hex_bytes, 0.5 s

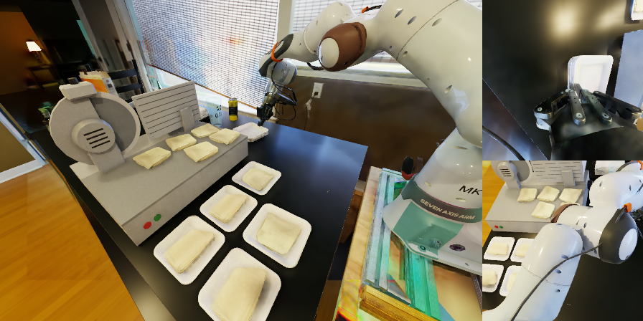R 94 425 915, -36 88 -30, -68 -47 -57, 11. Camera 473, -2 59 80, 100 4 0

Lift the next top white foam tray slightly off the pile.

8007FD803800800800EB7
